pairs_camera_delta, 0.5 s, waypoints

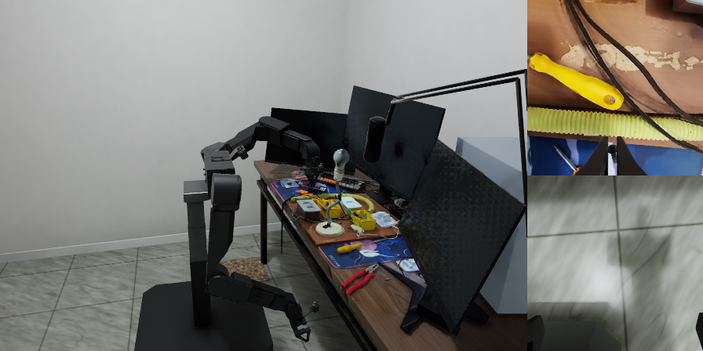R 170 669 1706, 37 84 39, 19 34 -92, 99. L 241 48 1945, 6 99 14, -94 10 -32, 5. Base. Camera 815, 0 -94 -34

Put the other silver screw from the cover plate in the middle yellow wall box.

R: position x=+0 y=+0 z=+0 | L: position x=+44 y=+42 z=-120 rotation rx=-6.1 ry=+9.8 rz=+0.8 grip=-5 | base forward=+0 left=+0 turn_left=+0.0
